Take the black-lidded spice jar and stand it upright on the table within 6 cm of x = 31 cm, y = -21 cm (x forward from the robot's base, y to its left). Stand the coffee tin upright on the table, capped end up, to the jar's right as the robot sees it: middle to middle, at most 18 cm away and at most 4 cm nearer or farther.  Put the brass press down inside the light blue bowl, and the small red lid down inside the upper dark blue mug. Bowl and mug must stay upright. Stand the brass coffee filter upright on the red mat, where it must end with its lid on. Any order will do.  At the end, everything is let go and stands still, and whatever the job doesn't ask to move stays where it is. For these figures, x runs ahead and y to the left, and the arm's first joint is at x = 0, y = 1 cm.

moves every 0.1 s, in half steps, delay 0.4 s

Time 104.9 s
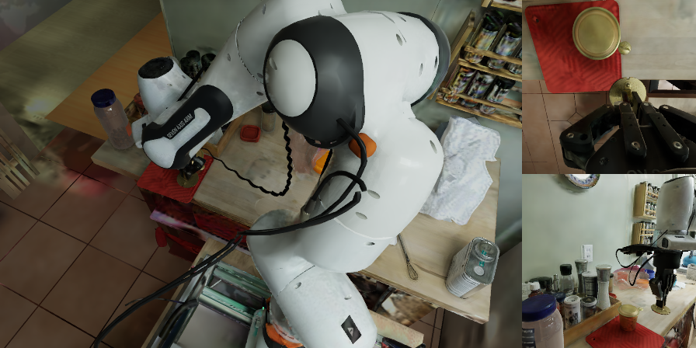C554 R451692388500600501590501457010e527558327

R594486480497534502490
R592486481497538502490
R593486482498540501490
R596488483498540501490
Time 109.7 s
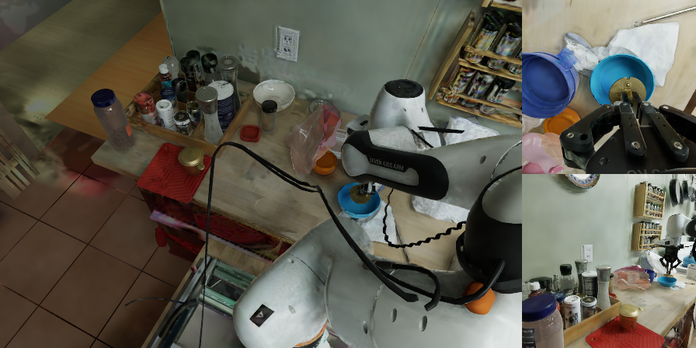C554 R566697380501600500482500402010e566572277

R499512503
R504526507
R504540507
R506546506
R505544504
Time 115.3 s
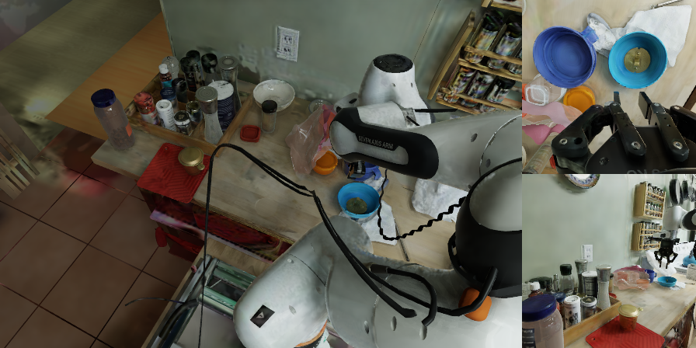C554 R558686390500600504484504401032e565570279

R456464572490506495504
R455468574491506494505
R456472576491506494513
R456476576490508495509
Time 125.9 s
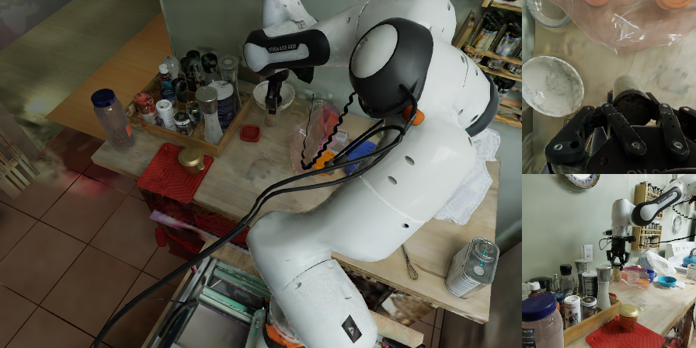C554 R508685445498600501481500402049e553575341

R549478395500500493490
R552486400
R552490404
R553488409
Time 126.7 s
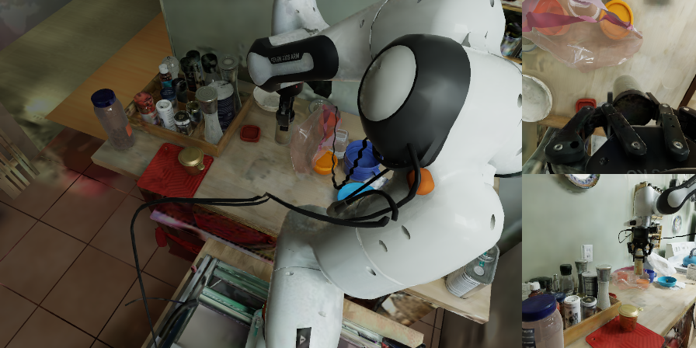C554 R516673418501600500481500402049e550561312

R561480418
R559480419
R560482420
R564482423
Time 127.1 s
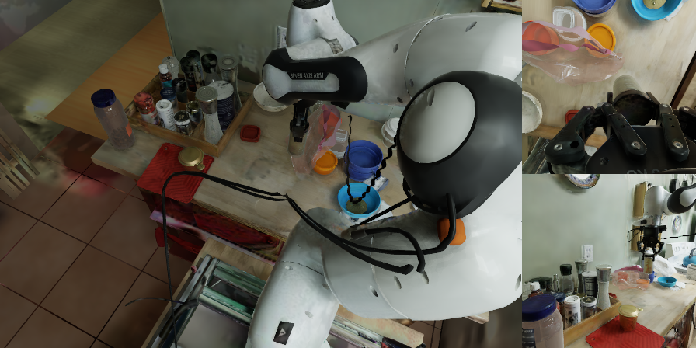C554 R525671406502600499481500402049e557562300

R565484424
R568486425
R568486428
R569488429
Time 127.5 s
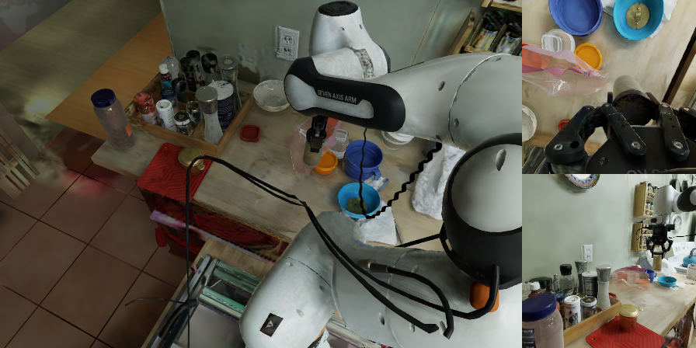C554 R535669396501600499480499402049e564568286

R570490431
R570492431
R571494430
R570496431
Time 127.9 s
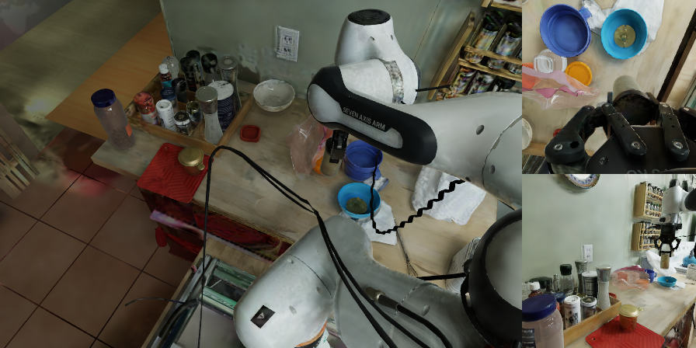C554 R546667387501600499480499402049e567574272

R571498433
R571502433e479550420
R572508434e478548426
R570514435
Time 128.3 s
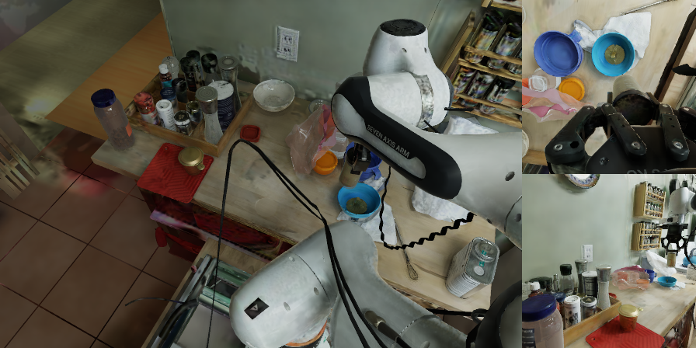C554 R557667378500600499480499402049e566580260

R570518438
R571520440
R570526443
R571528444
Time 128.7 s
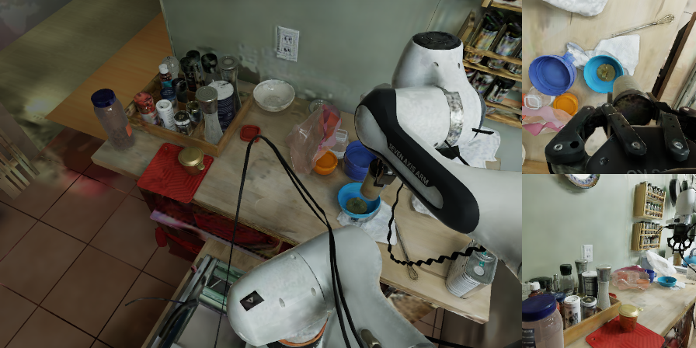C554 R568667369501600499480500402049e564586250

R571534447
R573538450
R574542457
R575544461
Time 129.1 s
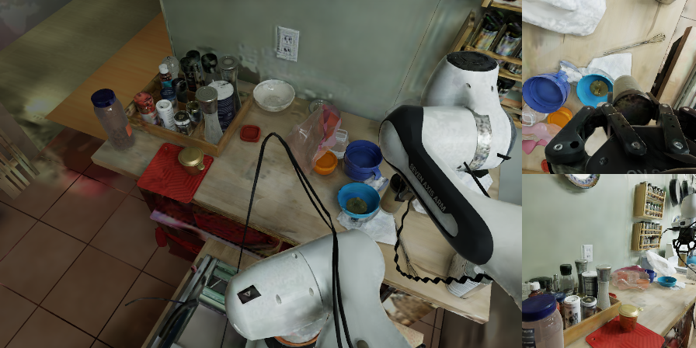C554 R580670361501600500480500402049e561591243

R574548467
R571552470
R568556473506496501490
R566558474506496501490
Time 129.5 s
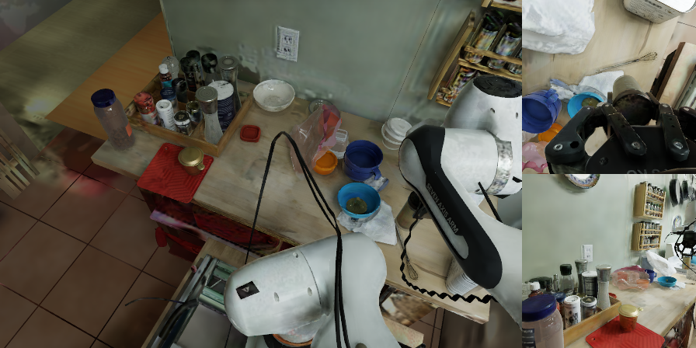C554 R590676354501600499480499402049e559594239

R547540484
R540540488
R532538494
R530542495
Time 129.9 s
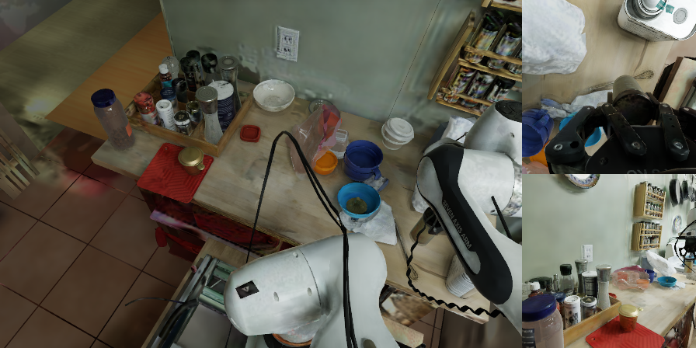C554 R600685348500600498480498402049e560597238

R522532500
R515528505
R510526508
R505524508
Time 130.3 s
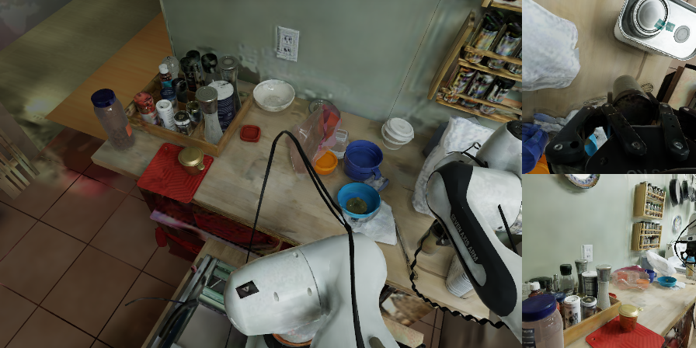C554 R606691345500600499480499402049e560599237

R505524508
R504522507
R504520507
R503520508e503484512
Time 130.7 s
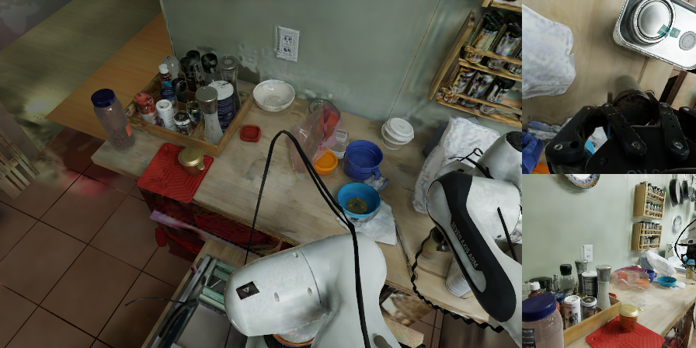C554 R607696344500600499480499402049e562600238

R503518508e503482512
R503512508
R503506505
R503502505
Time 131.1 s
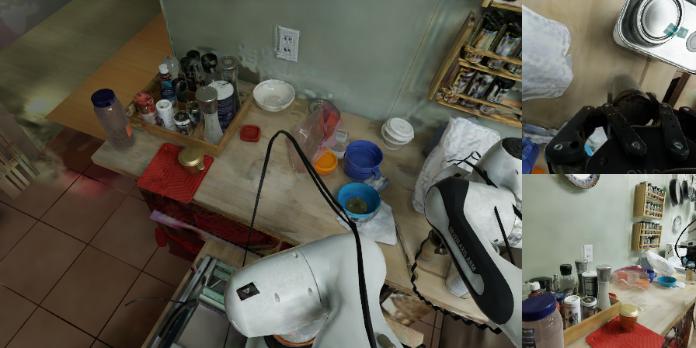C554 R607700344499600499481499402049e563601238

R505500504
R505500504
R505500504
R504502502
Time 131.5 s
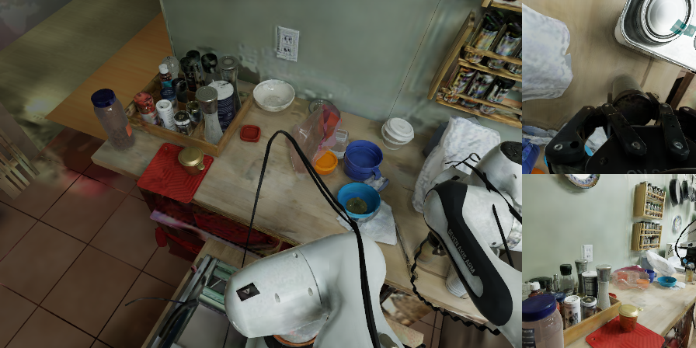C554 R607701344499600500481500402049e563601238

hold
hold
hold
hold
R496500500
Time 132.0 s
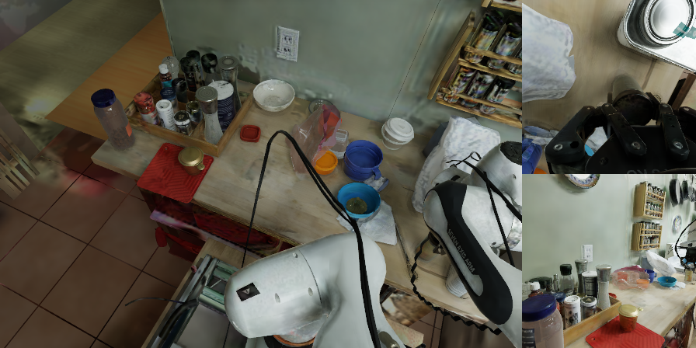C554 R608701345500600501481501402049e563600239

R494500502
R494498502
R494498502
R494498502
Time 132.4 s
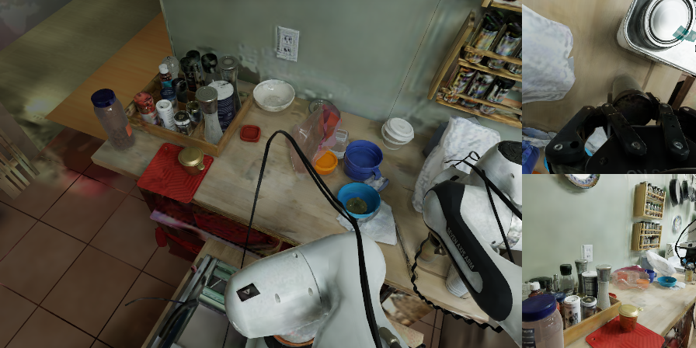C554 R608702345501600500482500402049e563598240

R494498502
R496498500
R497498502
hold
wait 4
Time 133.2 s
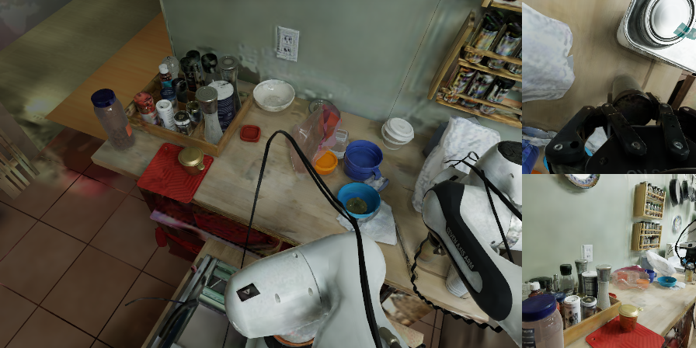C554 R608702345500600500482500402049e563598240

hold
hold
hold
hold
R502498496
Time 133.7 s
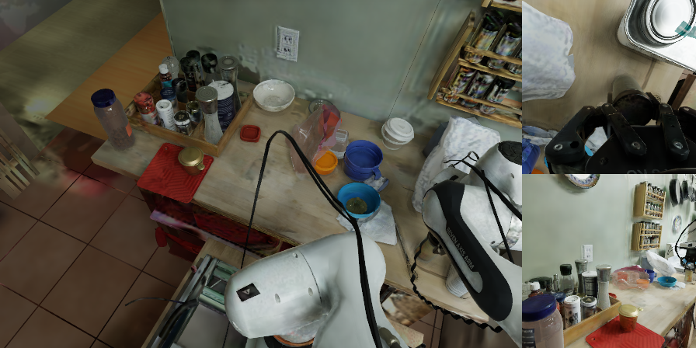C554 R607702345500600500482500402049e563598240

R502498496499500498525
R501498497499500498525
R502498499499500498525
R499500498500500500517
R498502497498500501508
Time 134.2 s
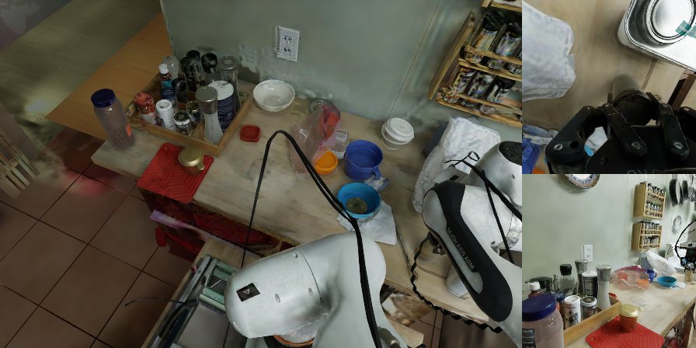C554 R607702345500600501482501402049e563598239

R498504497
R498504497
R498504497
R498504497
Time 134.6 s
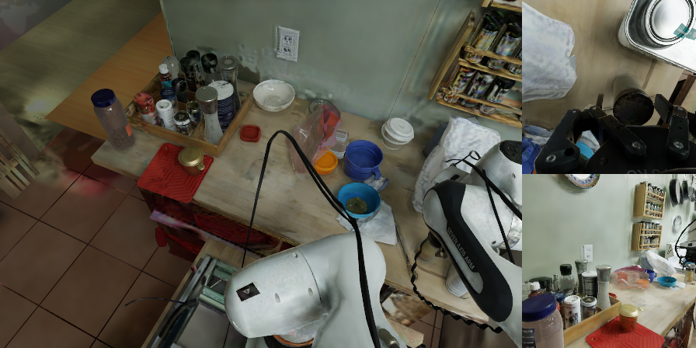C554 R608701345500600501482501402074e563598239

R498504497
R498504497
R498504497
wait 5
R494482499
R488466496
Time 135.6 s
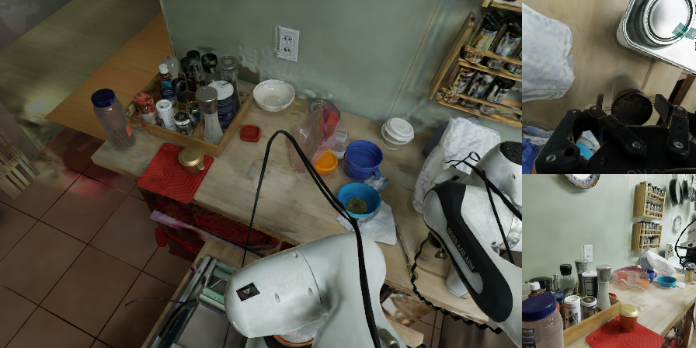C554 R608701345500600500482500402074e562598239

R490438495
R494414494
R494406499
R493406507
R476424525
R461440539e495472515
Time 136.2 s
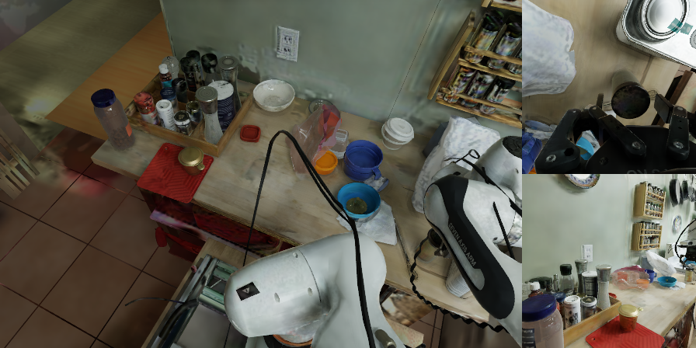C554 R606697345498600500482500402074e561597239

R449456550e505472523
R440466555
R438474559496506498500
R437476560495506496500
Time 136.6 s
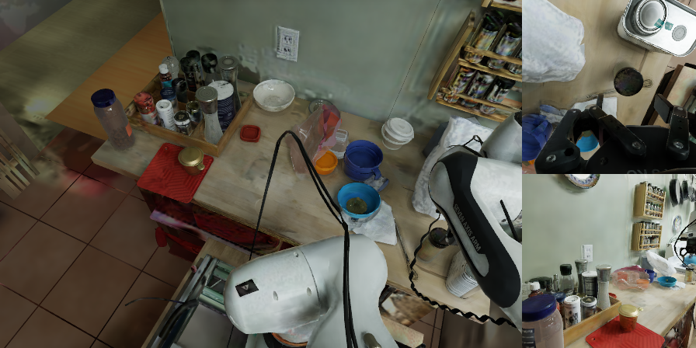C554 R604684347499600501483500401074e558594239

R439480561495506496500
R441480560495506496500
R442482561497506495500
R443482563498508497500
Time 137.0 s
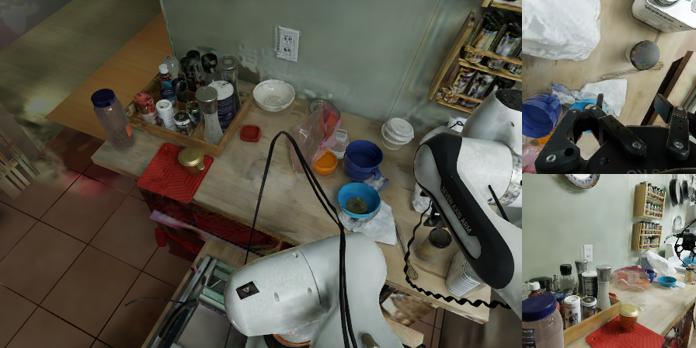C554 R594679356497600502485502401074e560592241

R441484564500508496500
R441486567500508496500
R441488571500508496500
R441490574501508494500
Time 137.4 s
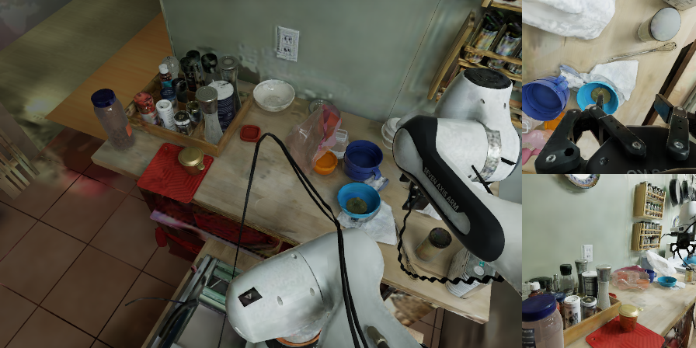C554 R583677365496600501486500401074e565590247

R443492577501508494500
R446492578501508494500
R448492579501508494500
R450492580502508496500
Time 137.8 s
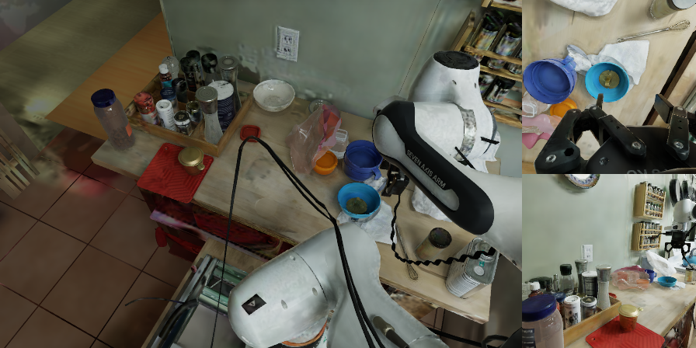C554 R572676373495600500486499401074e569587255

R450494580502508496500
R449498583502508496500
R449502583502508496500
R449506583502508496500
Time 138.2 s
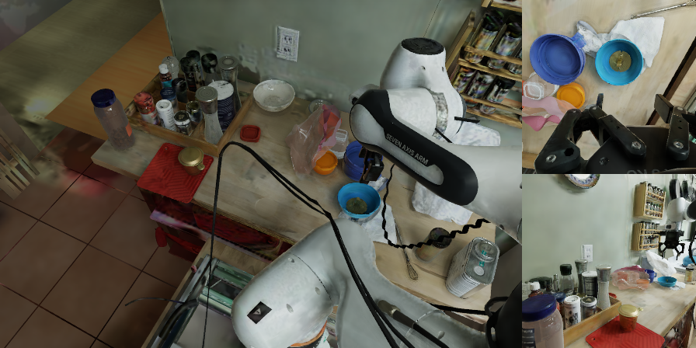C554 R560676382495600500486499401074e573583265

R450508585502508496505
R448508586502508496505
R448510586502508496505
R448512586502508496500
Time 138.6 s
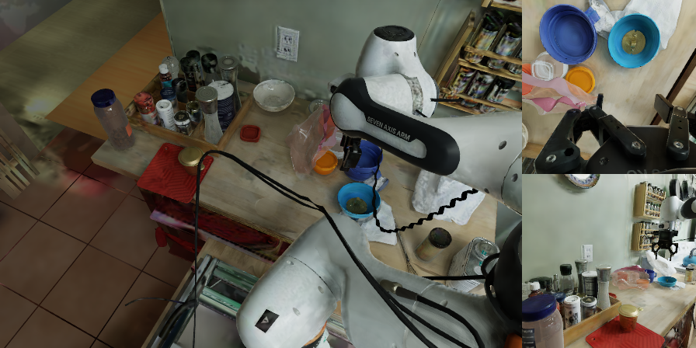C554 R550676391494600500487499401074e574579277

R448514586504508495500
R448516586504508495500
R448518586504508495500
R448520586504506495500
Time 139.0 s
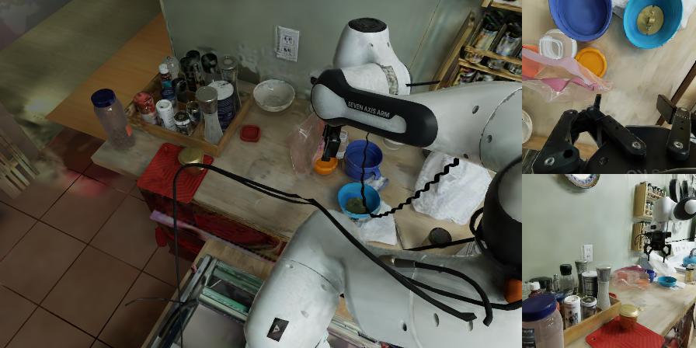C554 R540678400492600499487498401079e574576290

R448522586504506495505
R448524586504506495505e449482602
R447526584504508495505e448486600
R449526583504508495500
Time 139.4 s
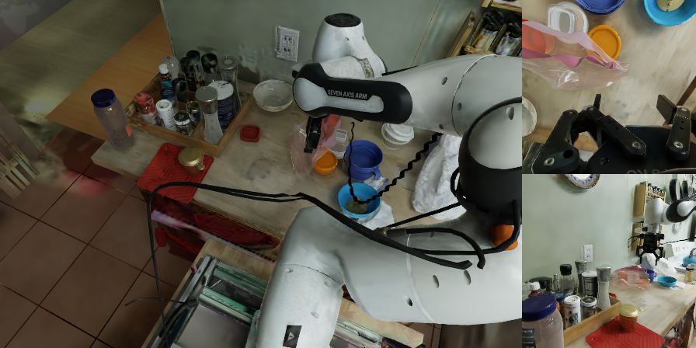C554 R529681410492600499487498401079e572574304

R449528583504508495500
R448528581504506495500
R447532580505506497500
R445534581505506497500
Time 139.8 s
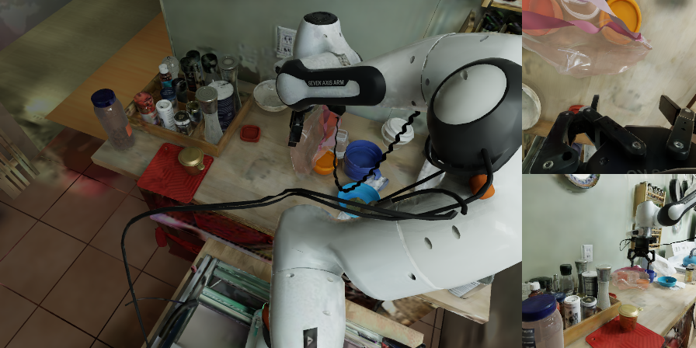C554 R520686419491600499487498401085e568574318

R444538579503506498500
R441542579504506500500
R441546579504506500500
R441552579504506500500e472552585
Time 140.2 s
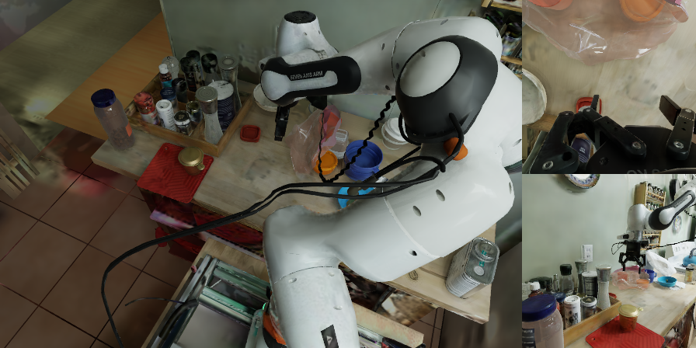C554 R511691428491600499487498401085e564575331

R458542560504504500500
R463542557504504500500
R467538552504504500500
R469538551504504500500
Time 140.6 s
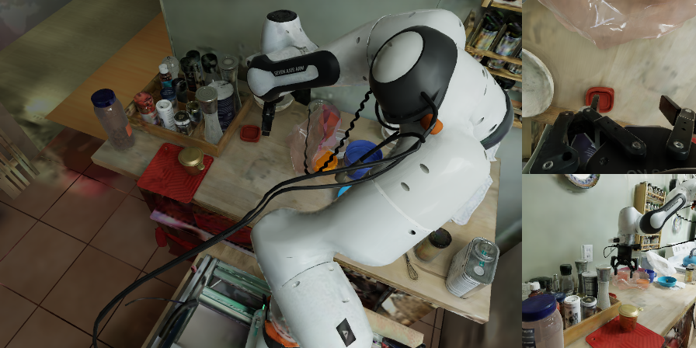C554 R502696437492600499487498401085e559579342

R475534542504504500500
R478536536503504498500
R482534531505506497500
R485534529505506497500
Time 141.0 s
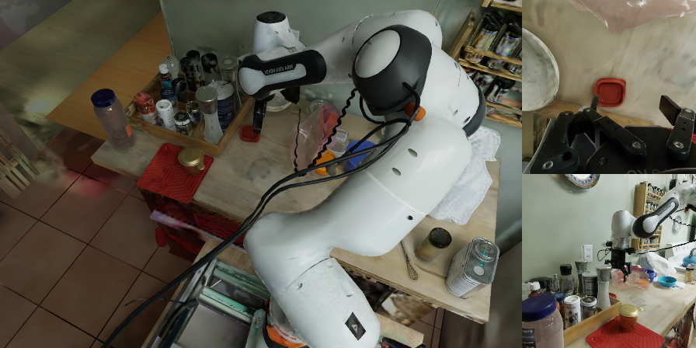C554 R496700443491600499487498401085e556584349

R486532526505504497500
R486532526503504498500
R486532526503504498500
R486532526503504498500
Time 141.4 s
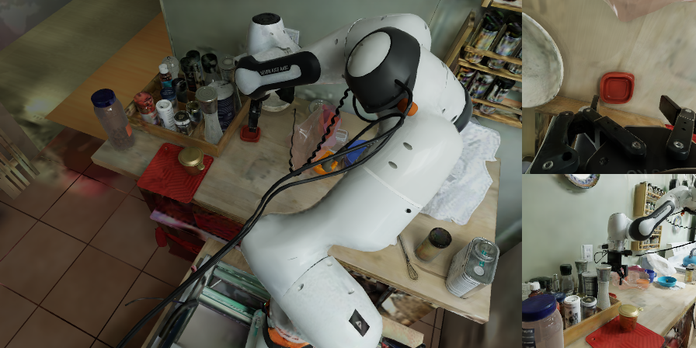C554 R493703447490600499487498401085e554587353

R488530522505504497500
R490526518505504497500
R494522516504504495500
R497518514505504497500
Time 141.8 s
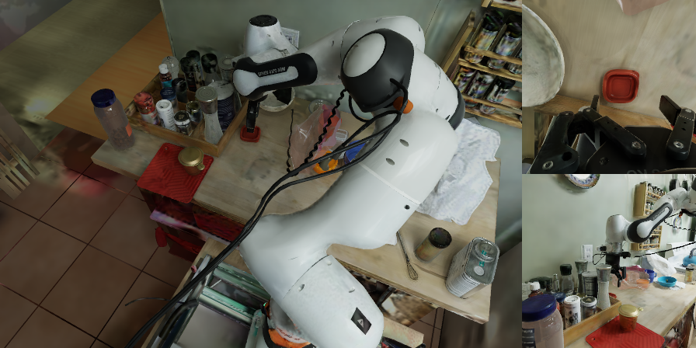C554 R491705449490599499487498401085e553589356

R499516513505504497500
R499516513505504497500
R499516513504504495500
R497516509
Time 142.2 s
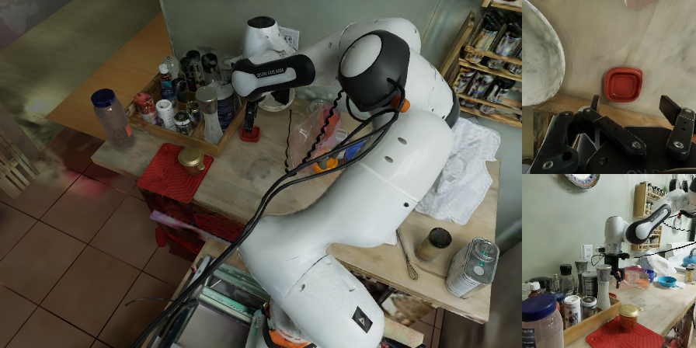C554 R490706449490599499487498401085e553591357

R495512508
R496506505
hold
hold
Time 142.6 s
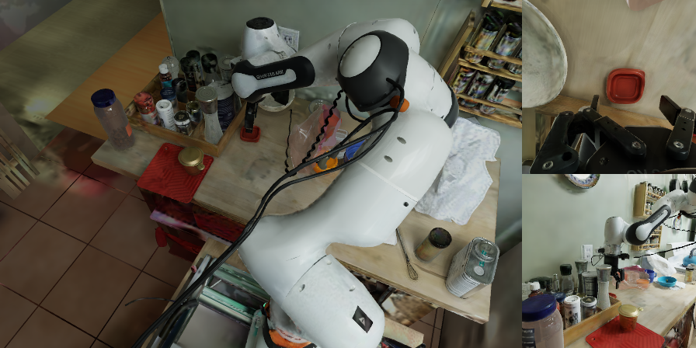C554 R490707450491600501486499401085e553591358

R503498501
hold
hold
hold
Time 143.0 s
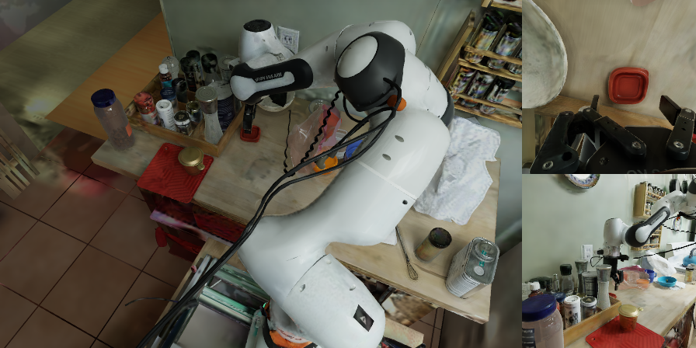C554 R490709451492600501485500401085e552593359

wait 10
R501516494
R501530494
R498532494500500500500
R492536495
R491534497
R489530498
R490528499
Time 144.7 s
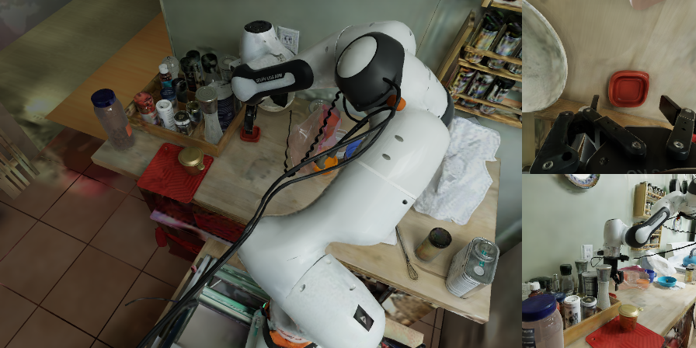C554 R491710451493600501485500401085e552593359

R490526499
R490524499
R490524499
R490520499
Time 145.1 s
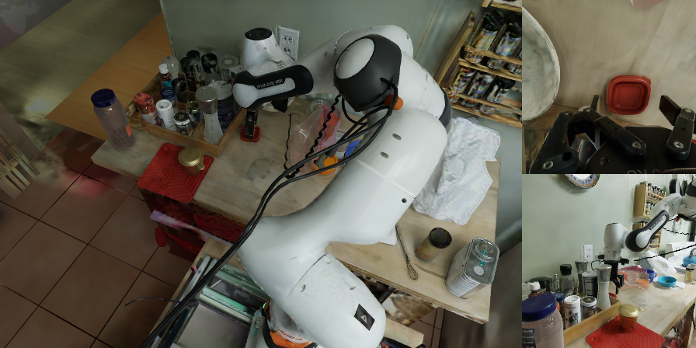C554 R491715450493600501486500401085e552595360

R491514501
R491510501
R491506501
R492506503
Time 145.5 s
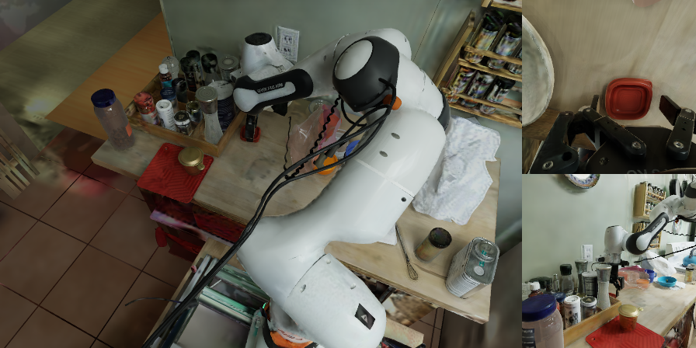C554 R491718450493600501486500401085e552596361

R491504501
R491504501
R493504500
hold
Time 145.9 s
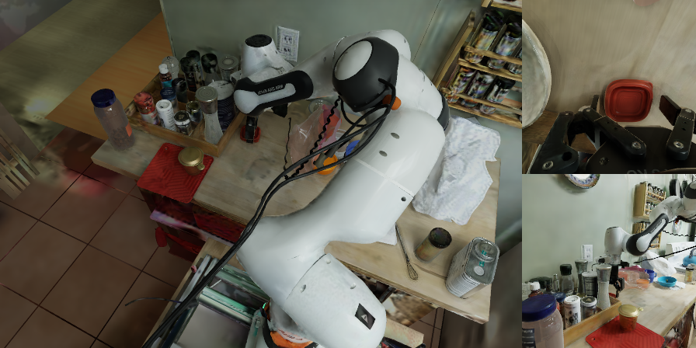C554 R491719450493600501486500401085e552597361

hold
hold
hold
hold
